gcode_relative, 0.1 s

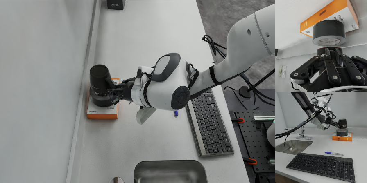R 736 -135 145, 61 -55 -57, 67 74 0, 16. Camera 665 405 865, -3 -59 -81, -100 5 0

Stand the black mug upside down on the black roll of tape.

G91 G1 X-0.5 Y0.1 Z-2.8 A0.0 B0.0 C0.0 S0.0
